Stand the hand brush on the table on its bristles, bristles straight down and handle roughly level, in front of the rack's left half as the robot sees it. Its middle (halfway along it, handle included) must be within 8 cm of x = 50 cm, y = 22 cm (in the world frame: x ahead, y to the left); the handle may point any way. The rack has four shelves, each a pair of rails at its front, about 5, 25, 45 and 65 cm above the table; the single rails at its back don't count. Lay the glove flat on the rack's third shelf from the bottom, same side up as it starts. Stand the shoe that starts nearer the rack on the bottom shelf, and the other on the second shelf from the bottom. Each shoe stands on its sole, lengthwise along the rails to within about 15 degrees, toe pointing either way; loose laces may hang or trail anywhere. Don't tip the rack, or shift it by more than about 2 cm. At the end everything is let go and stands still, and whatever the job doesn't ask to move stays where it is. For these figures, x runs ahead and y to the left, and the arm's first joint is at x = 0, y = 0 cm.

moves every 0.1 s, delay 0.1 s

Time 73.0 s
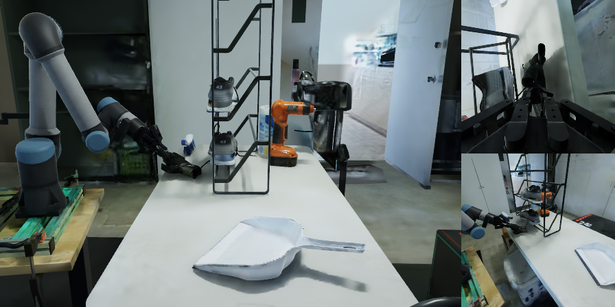C515 R439589588578552465450585515013

R527436486498490493490
R522431492498489491490
R518427497498489489490
R511422505498489487490
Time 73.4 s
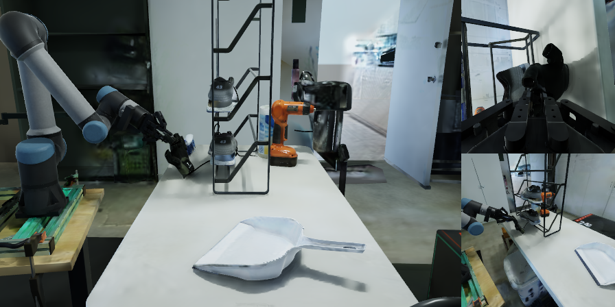C515 R445574585583548472453588510013

R506418511498489486490
R501415516498489485490
R498413519498489484490
R496412521498490482490
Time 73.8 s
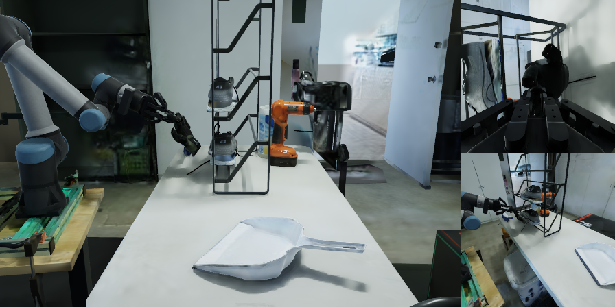C515 R447555588590538479462592505013

R495412523498491481490
R495412524498492479490
R494412525499493477490
R494412527499495475490
